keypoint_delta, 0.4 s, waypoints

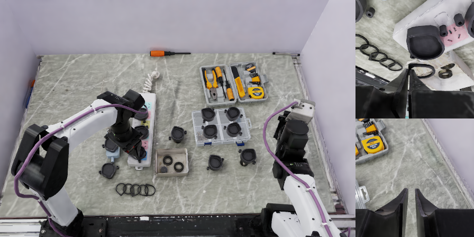R 370 812 470, 36 29 89, 93 -7 -36, 11. L -131 892 391, 1 100 -4, 65 2 76, 3. Camera 976, 1 86 51, 100 -1 0

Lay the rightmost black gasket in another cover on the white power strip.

R500500500504500498496501501 L490494521498499497507500501
